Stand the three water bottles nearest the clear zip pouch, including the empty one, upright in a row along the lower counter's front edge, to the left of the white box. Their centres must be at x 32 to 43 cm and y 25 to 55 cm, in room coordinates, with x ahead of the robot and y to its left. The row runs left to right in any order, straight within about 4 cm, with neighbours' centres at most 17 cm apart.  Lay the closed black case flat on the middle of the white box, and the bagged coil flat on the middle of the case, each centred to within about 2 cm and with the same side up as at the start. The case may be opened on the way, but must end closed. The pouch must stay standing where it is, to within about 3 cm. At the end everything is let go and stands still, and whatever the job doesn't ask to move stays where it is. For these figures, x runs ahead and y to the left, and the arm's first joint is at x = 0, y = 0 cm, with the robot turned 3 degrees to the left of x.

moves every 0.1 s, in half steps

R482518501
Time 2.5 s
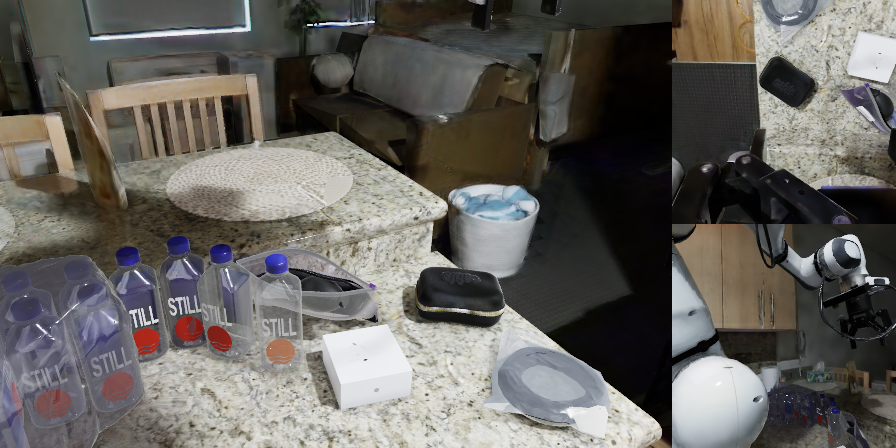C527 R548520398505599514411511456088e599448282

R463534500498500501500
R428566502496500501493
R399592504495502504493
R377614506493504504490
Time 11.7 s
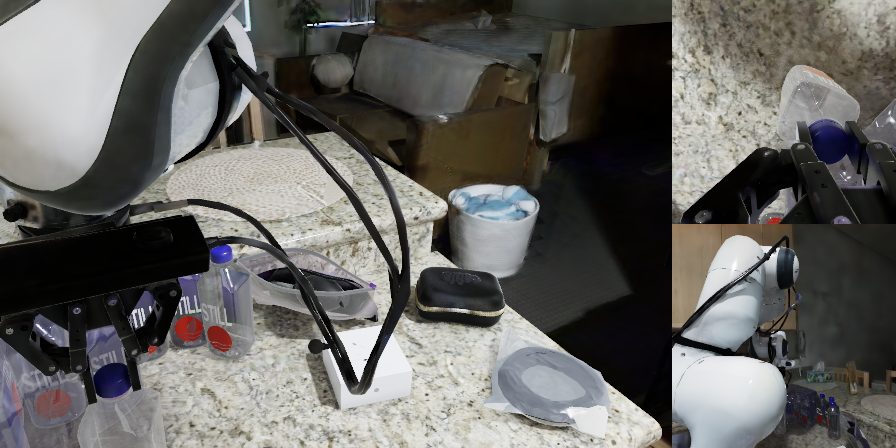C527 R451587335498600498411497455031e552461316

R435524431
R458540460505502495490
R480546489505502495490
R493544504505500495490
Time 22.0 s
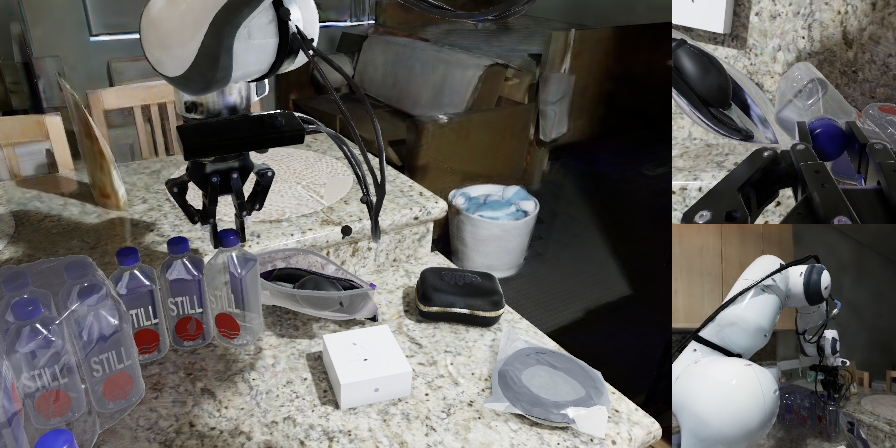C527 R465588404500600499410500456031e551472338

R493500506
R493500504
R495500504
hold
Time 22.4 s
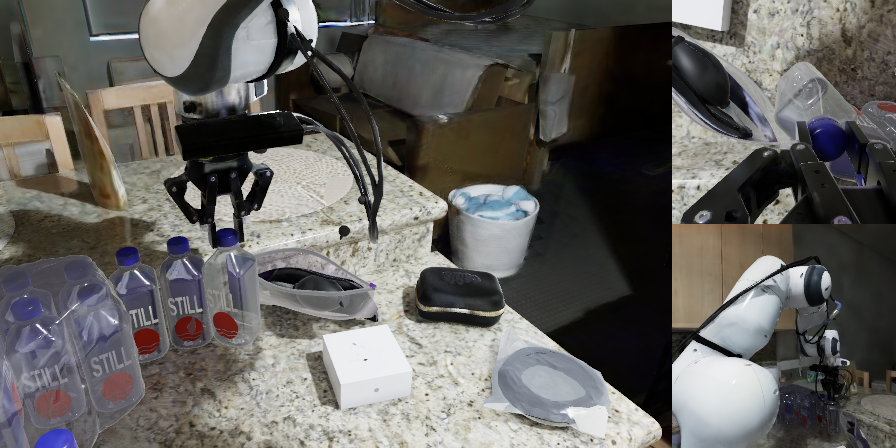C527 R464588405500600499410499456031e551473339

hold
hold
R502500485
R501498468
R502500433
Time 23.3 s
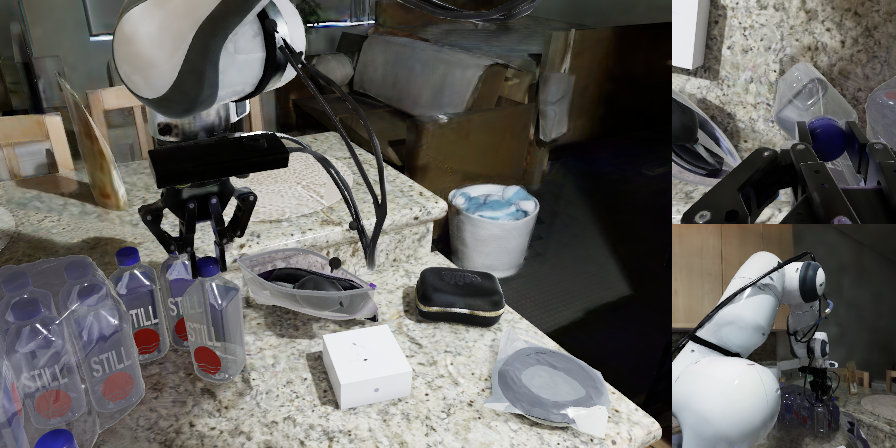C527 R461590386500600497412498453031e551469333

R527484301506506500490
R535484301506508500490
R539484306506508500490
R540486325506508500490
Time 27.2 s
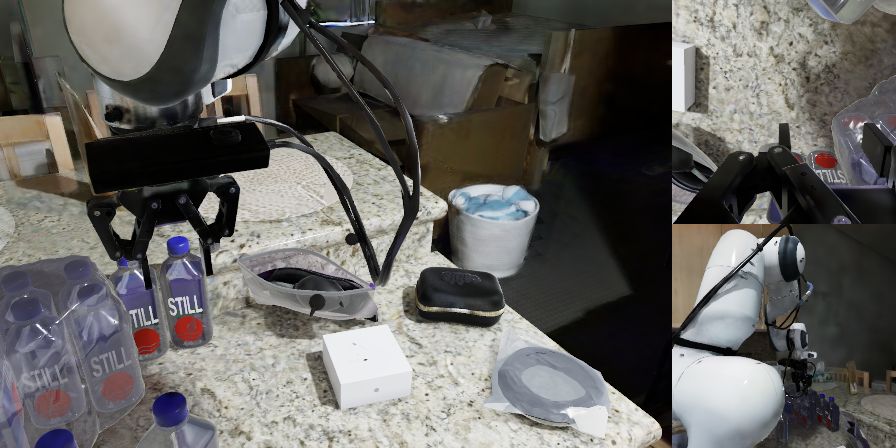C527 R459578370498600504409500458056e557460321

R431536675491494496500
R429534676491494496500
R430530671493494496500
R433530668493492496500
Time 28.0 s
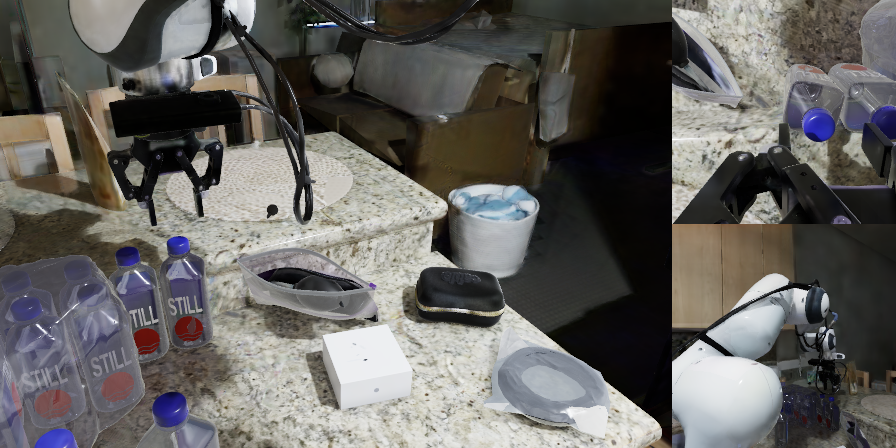C527 R447582410499600502409500458056e542484341

R481516522496494499500
R489512512496494499500
R493510506495492497500
R495510504495492497500
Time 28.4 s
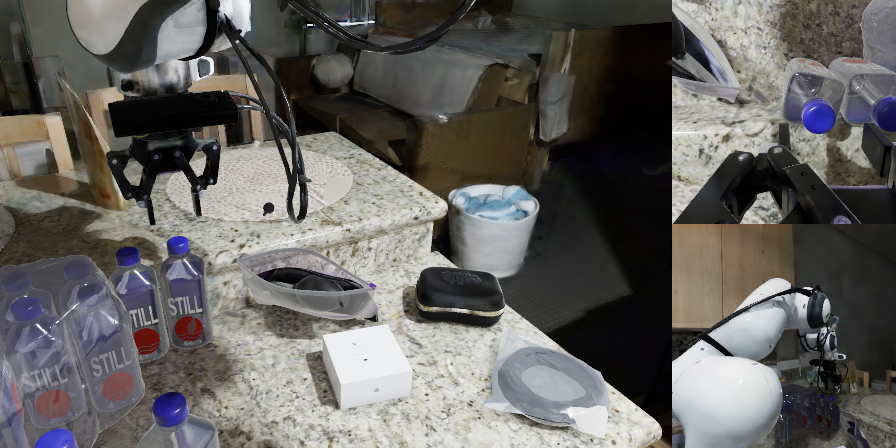C527 R446583411500600501410500457056e540487342

R493508504496494499500
R491506505
R493502504
R497498503
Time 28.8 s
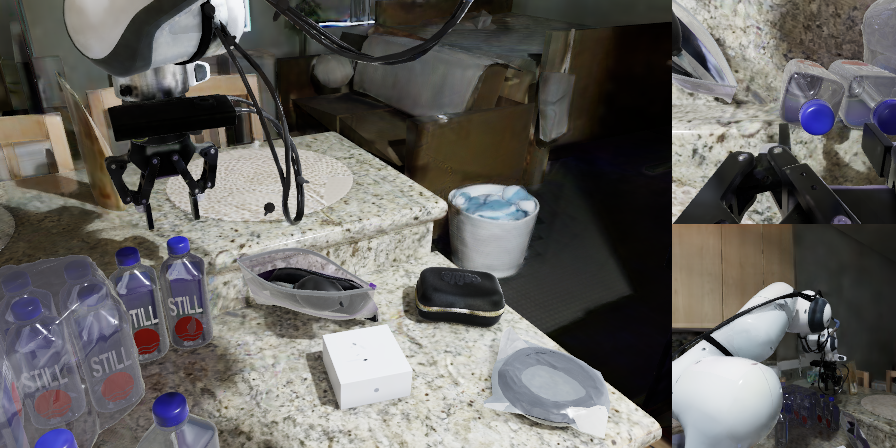C527 R445585412500600500411500455056e539489343

R500494500
R502494499
R504496499
R504498499
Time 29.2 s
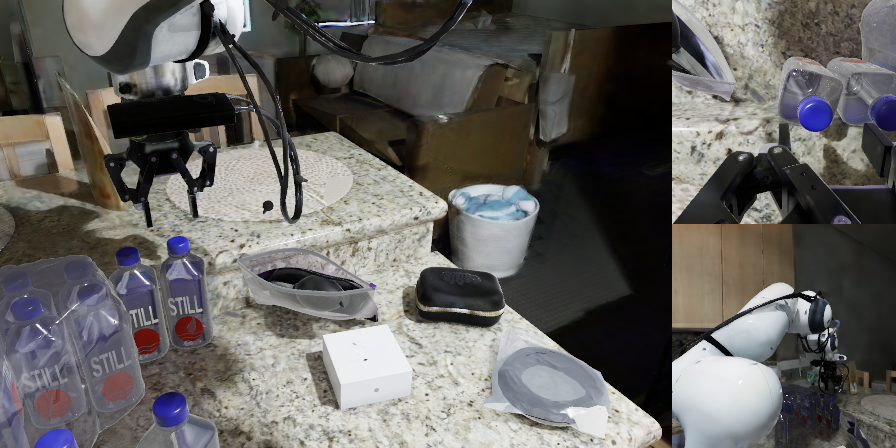C527 R444584412500600500411500455056e539490344

R505498496
R503500497
R503500495
R503500495
R503500497
R503500497
R503500497
R504514499
R504528499
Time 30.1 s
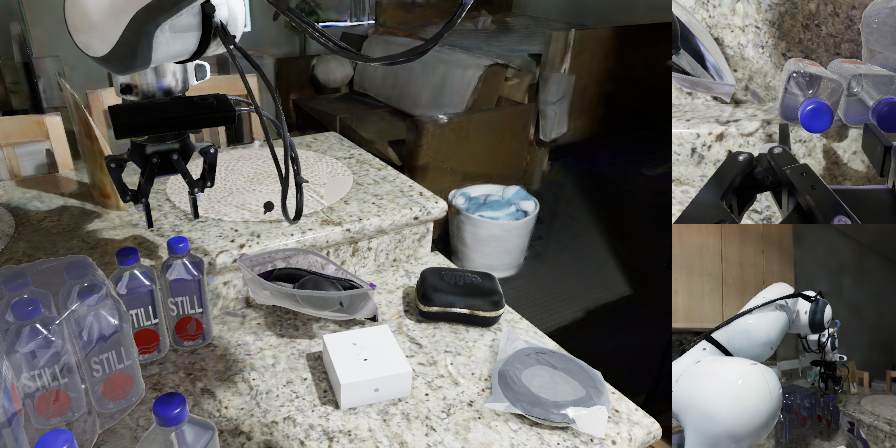C527 R445585412500600499411500455056e539490344

R502538501
R499544504
R494548508
R491550511
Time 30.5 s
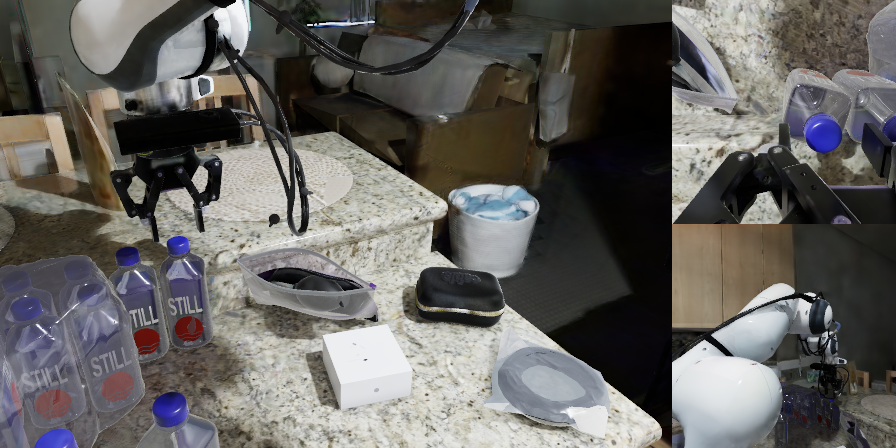C527 R446590410501600498411500455056e539491344

R489548513
R489546513505500505500
R488534516505500505500
R490522515505500503500
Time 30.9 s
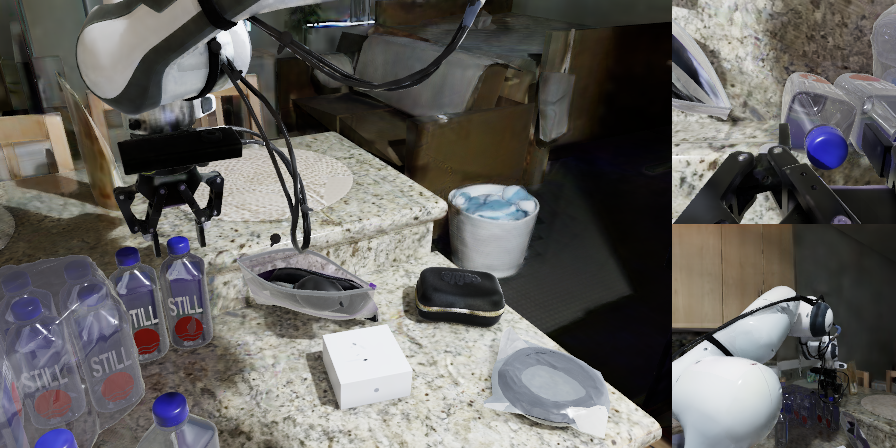C527 R446595410501600497411500455056e539492345

R490514517505500503490
R488508518505500503490
R488508518505500503460
R488506518505500503460
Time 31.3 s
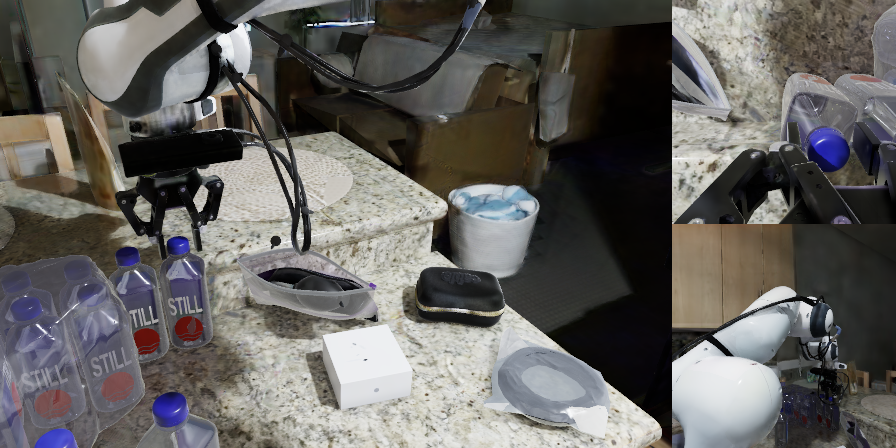C527 R446595410501600498411500455038e538493345

R490508515505500503460
R491508513505500503467
R499492513505500503470
R510476512504500501470
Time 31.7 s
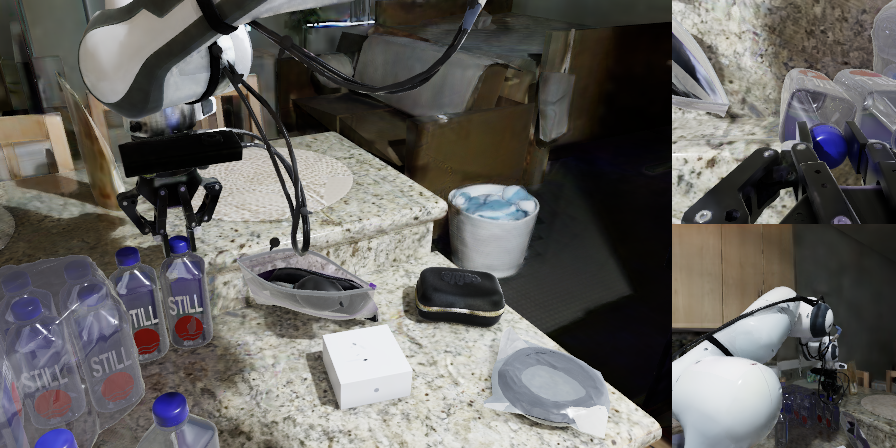C527 R446595411500600498411499455030e539493345

R516456512502500501470
R522438511
R521438509
R520440505
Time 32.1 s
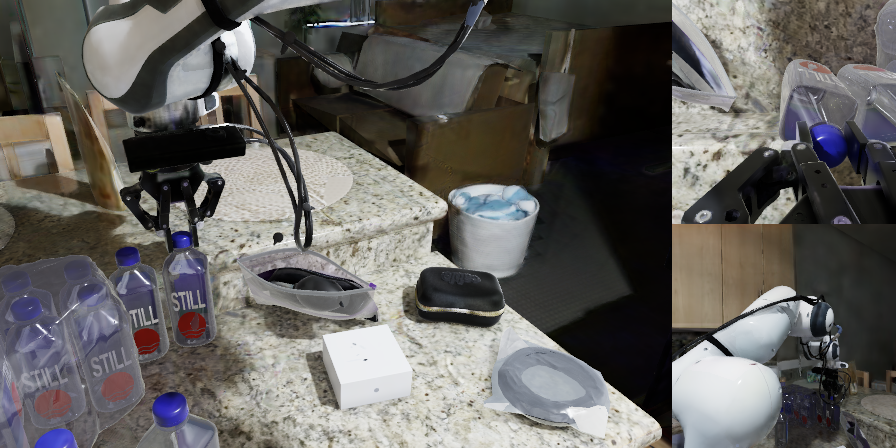C527 R446594413499600499411499455030e539492345

R516448500
R517454495
R517458493
R516458491
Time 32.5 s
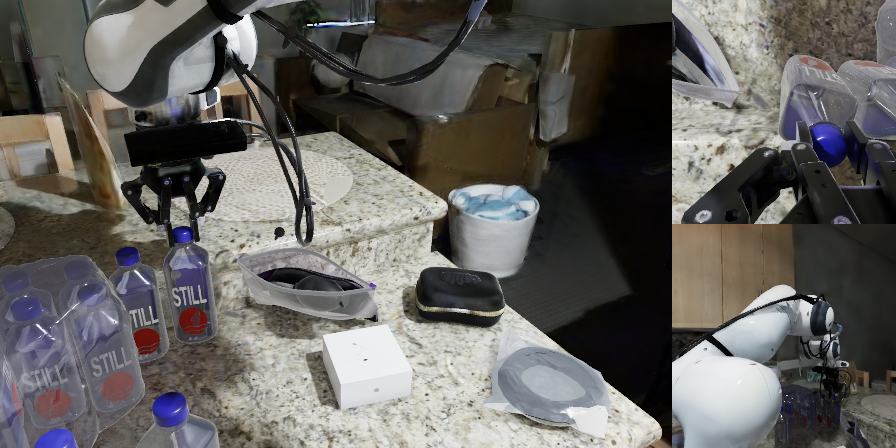C527 R447592414499600500411499455030e540491345

R514460492
R512466490
R510478491
R507492490
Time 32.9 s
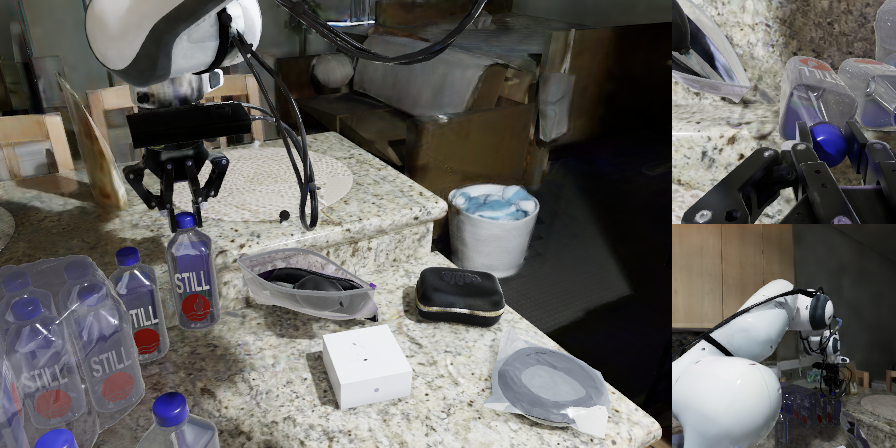C527 R449587414499600501411500455030e541488344

R501504489
R498510492
R495510495
R491506498
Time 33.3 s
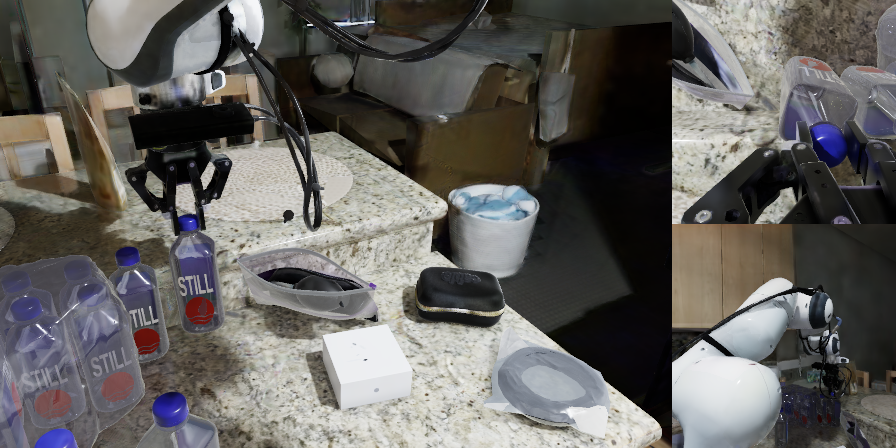C527 R450587412500600500411500455030e542487344

R490502501
R490502503
R491502505
R491502505
R491502505
R491502505
R493502504
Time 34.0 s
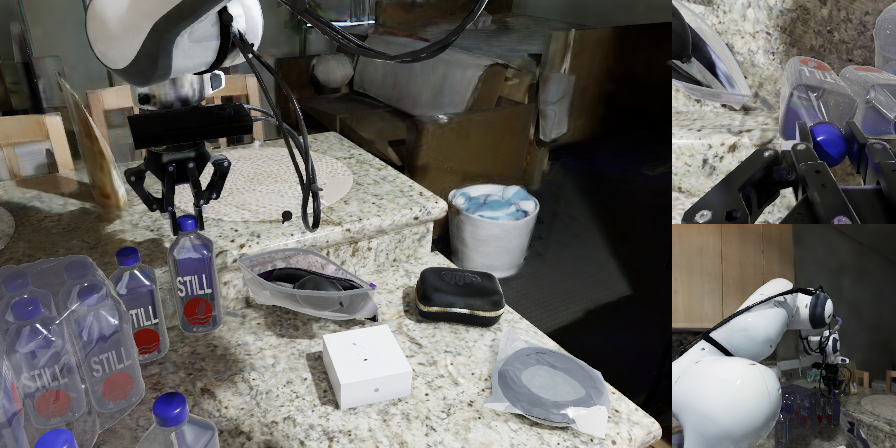C527 R449587412500600499411499455030e542487344

R495502504
hold
hold
hold
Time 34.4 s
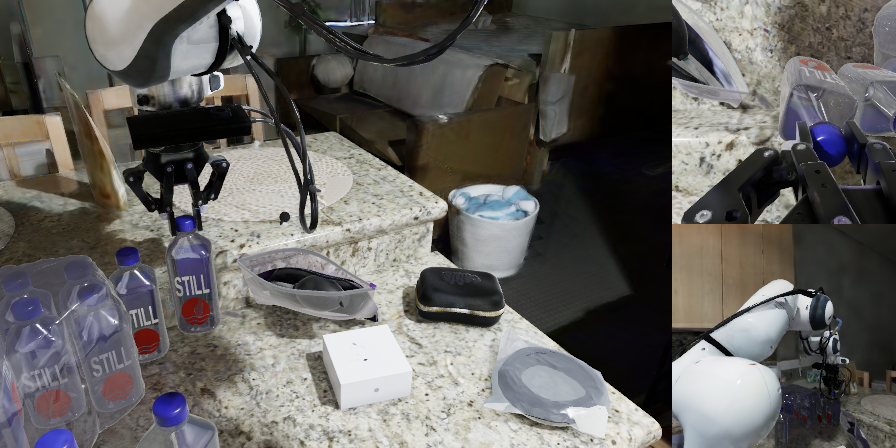C527 R448588413499600499411499455030e541488344

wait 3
R511500487
R520500476
R540500449
R558498425
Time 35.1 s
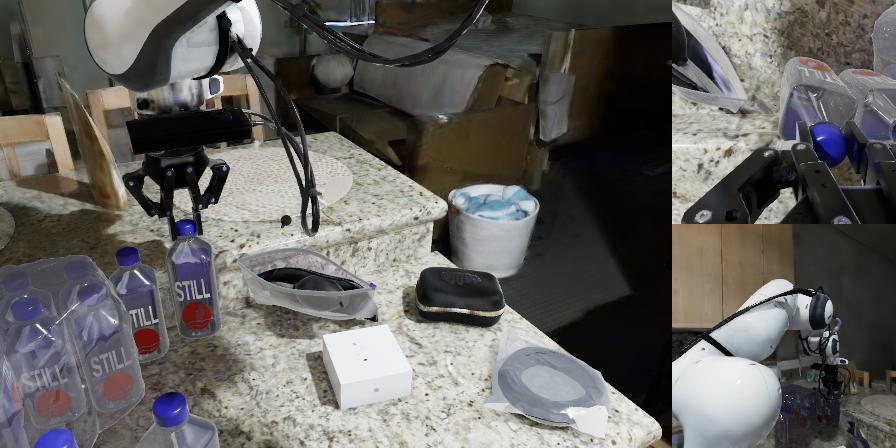C527 R449589410500600499411499455030e542486343

R582492394
R602486369
R621484345504506501490
R631482332504506501490
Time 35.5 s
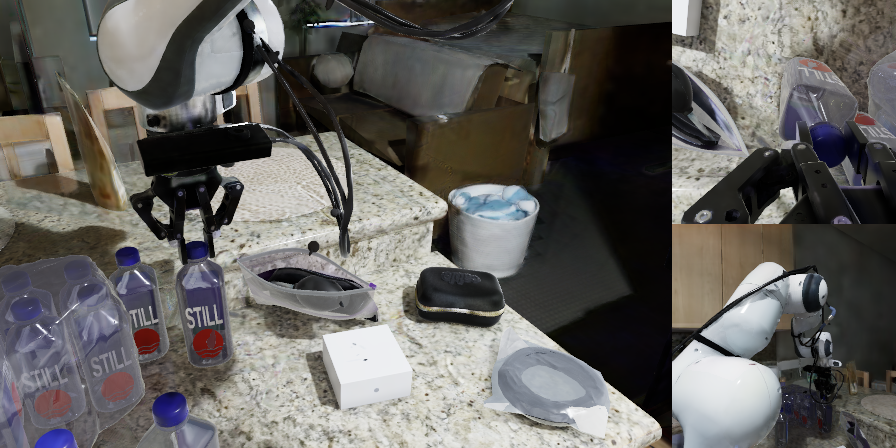C527 R457590395500600498412499453030e548474336

R637484324504508501490
R637484322504508501490
R633484323504508501490
R626486327507508502490
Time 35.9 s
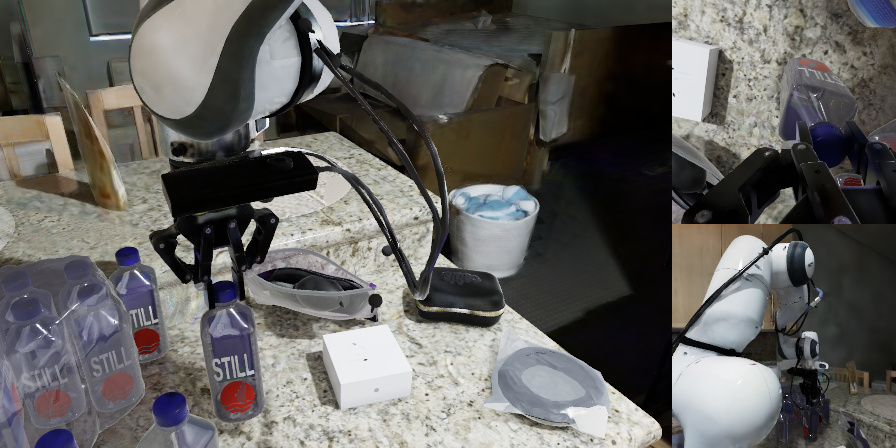C527 R471589371501600497412500453030e558460324

R614488343507508502490
R602490359507508504490
R580504401507508504490
R560520439507508504490
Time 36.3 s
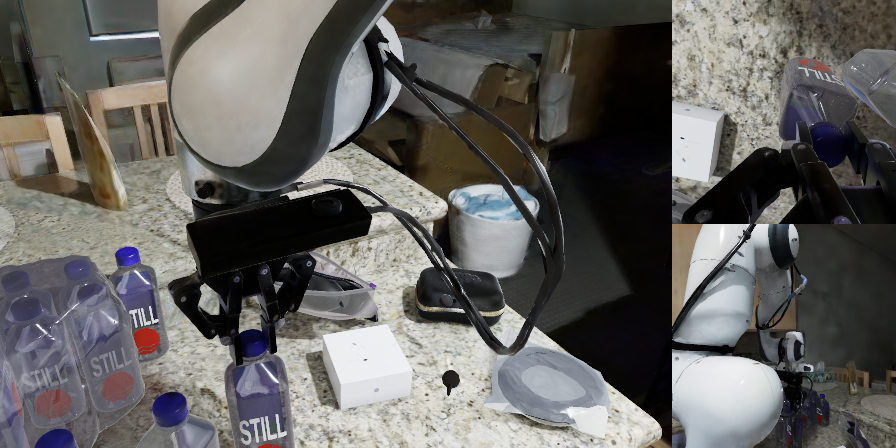C527 R482590351502600497412500453030e565453313

R542526473505508505490
R529530492505508505490
R520528498505506505490
R515526502505506505490
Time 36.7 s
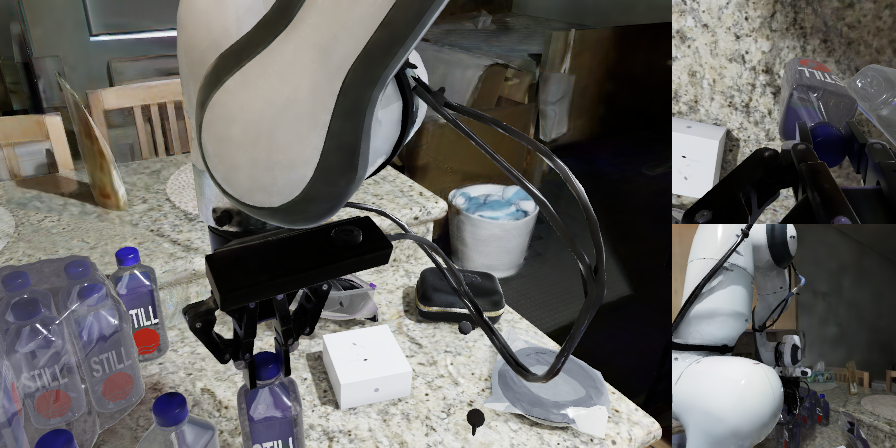C527 R484594348501600497412500453030e566453312

R514520504505506505490
R512514507505506503490
R512508507507506502490
R514506506507506502490
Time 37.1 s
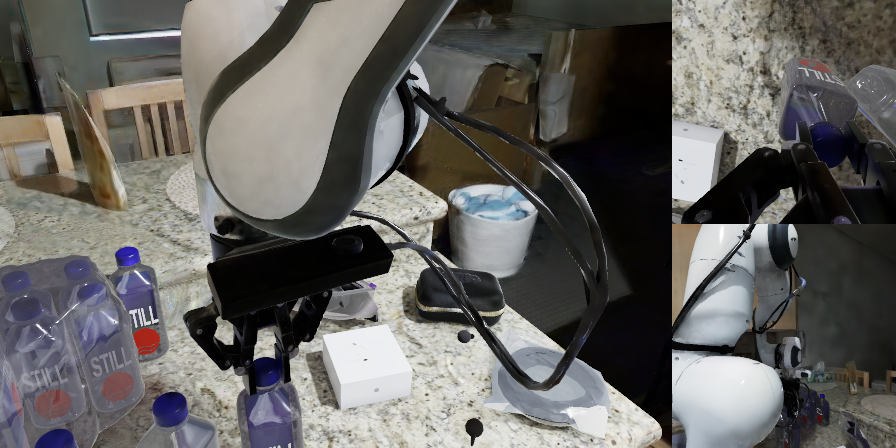C527 R484595348501600497412499453030e565453313

R514506506507506502526
R514506506507506502526
R516506504504504501526
R517504501502502499518
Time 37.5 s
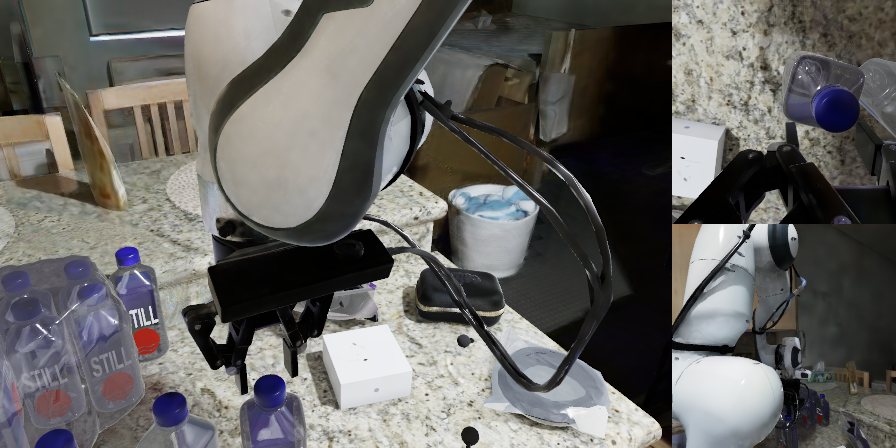C527 R484596349499600499411499455051e565453313

R514502498502502499509
R510500499
R506498498
hold
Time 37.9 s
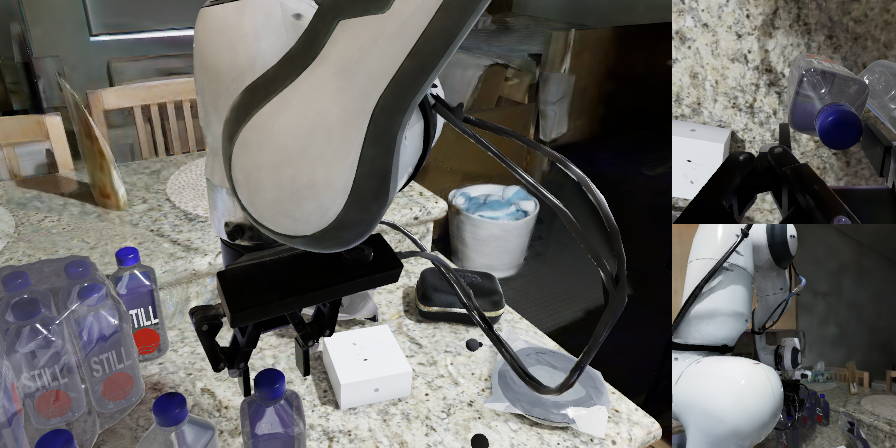C527 R486596349500600500410500456056e566453312

hold
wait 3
R498478501
R500452500
R512412511497502503500
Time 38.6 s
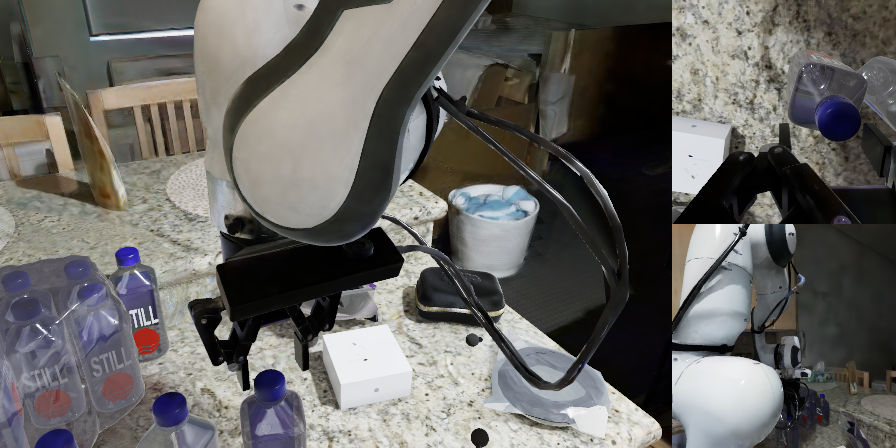C527 R486593349499600501410499456056e568452311

R529378521496504507500
R567396554493510519506
R603430579492514529506
R636474599491518536509
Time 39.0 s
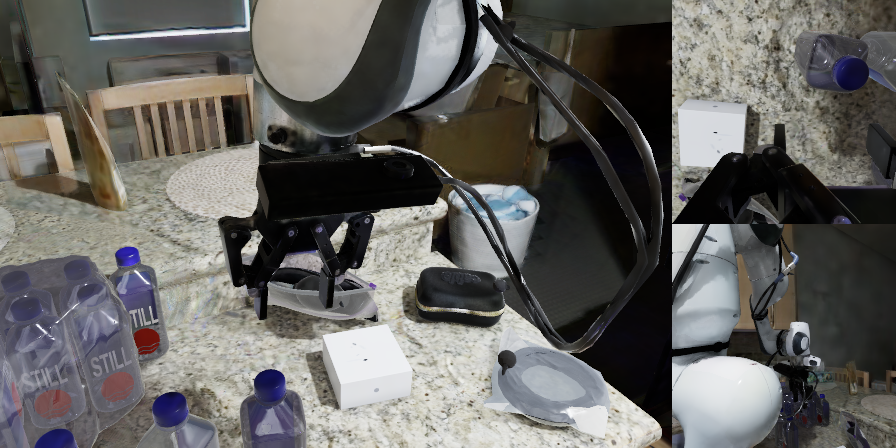C527 R493579358489599499408489463062e579448303

R645502609492520540500
R641514610493522541509
R633516610495522543506
R627514612495520543509
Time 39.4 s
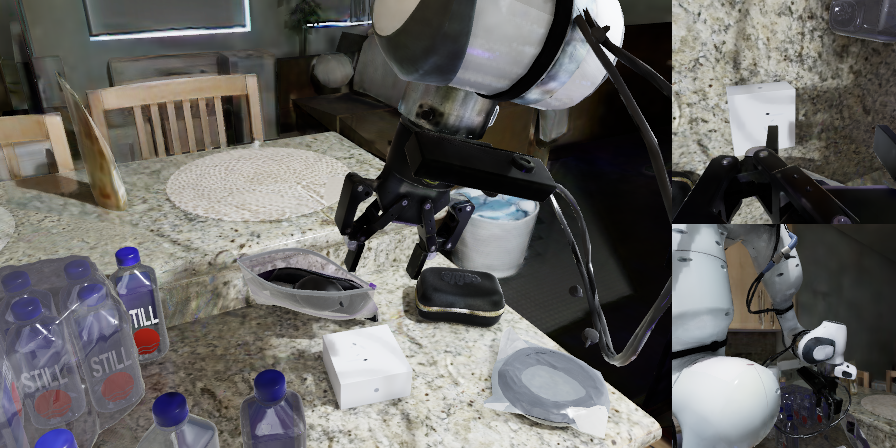C527 R516581376469595498408469478071e587447303

R624512615498520544505
R621512620498520544508
R619514620494520545505
R613524626494520543508
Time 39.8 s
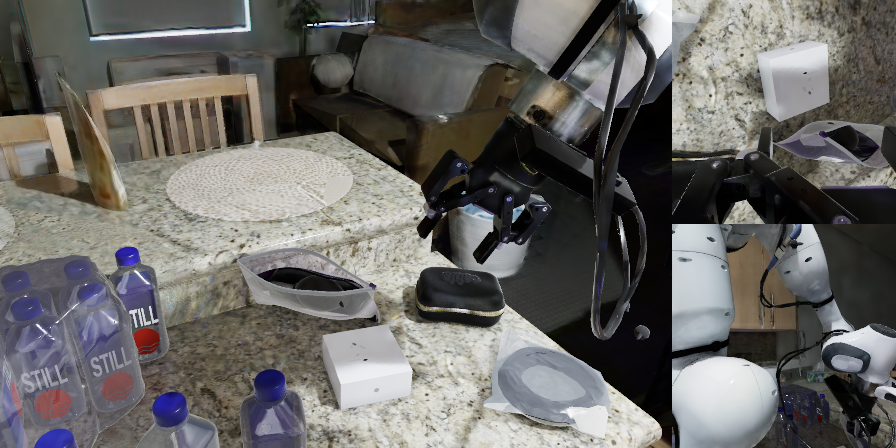C527 R537583391449586501414449491080e590448308

R609532636495520543500
R604558639497518540506
R601580638498516536500
R595612631499512532500
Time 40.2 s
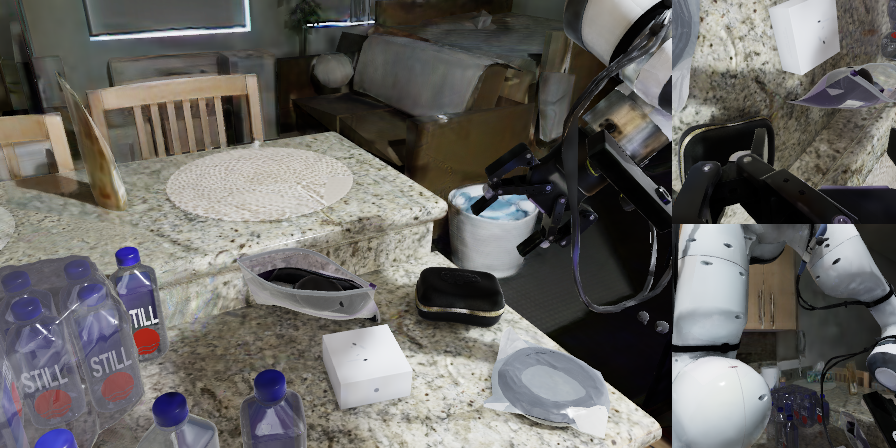C527 R554588407433574506426433503087e588452323

R588636627499510527500
R576652616500508523500
R568660608499506519500
R551640592500504516500
